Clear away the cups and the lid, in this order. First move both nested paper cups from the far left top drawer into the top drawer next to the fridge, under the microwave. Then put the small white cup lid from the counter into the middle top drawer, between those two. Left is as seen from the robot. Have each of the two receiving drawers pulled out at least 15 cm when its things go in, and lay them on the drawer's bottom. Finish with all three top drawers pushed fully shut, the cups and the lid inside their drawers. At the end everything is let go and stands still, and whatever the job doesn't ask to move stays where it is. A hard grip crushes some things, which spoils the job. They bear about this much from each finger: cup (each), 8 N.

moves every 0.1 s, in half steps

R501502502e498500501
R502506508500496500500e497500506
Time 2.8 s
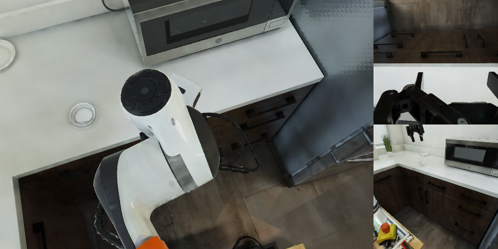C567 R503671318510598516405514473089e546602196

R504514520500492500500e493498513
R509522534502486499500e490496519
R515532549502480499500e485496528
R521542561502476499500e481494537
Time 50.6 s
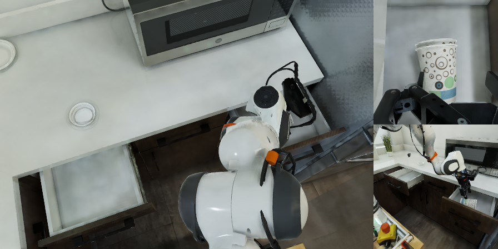C567 R597759368541589519535504406085e531632273

R489454445496500505500
R486478453495500503500
R487492459494500501500
R492494464494500501500
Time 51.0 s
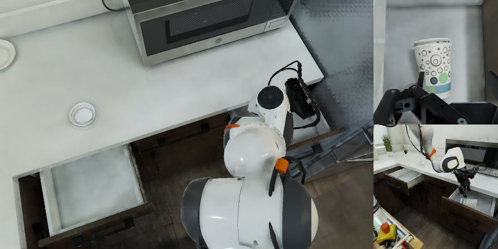C567 R596754365539590519535505406085e532626269

R494492467
R495490473
R495490482
R497492490
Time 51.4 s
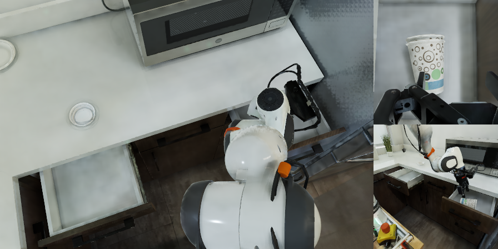C567 R596753361539591517535503407085e532625267

R498496496
hold
R502504504
R502504504
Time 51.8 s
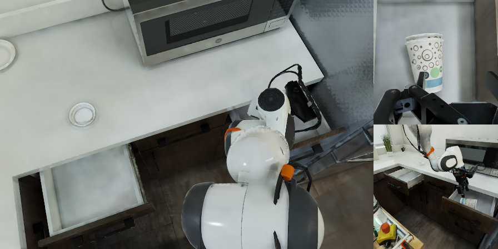C567 R595752361538591517534503406085e533624266

R503504505
R503504505
R503504505
R503504505
R503504505
R503504505
R503504505
R501502506
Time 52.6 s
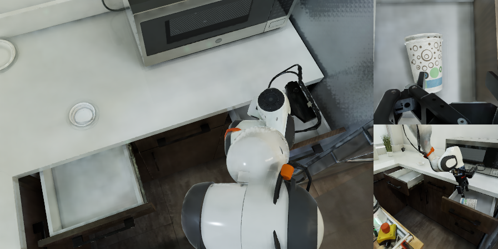C567 R596753360538591517534503406085e533624266

R501502506
R501500506
R501500506
R500500504
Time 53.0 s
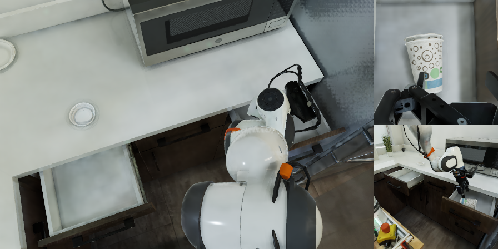C567 R596753361539591517534503406085e532624267

hold
hold
hold
hold
R513498473503500501460
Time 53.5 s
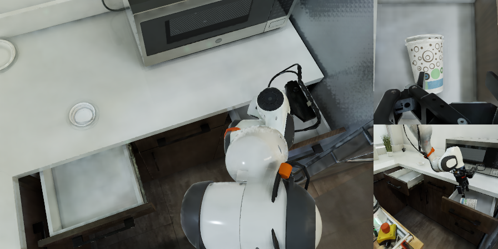C567 R596753361539591517534503406085e532624267

R526498447504500500460
R536498427505500502460
R541496406505500502460
R536490397507498505466
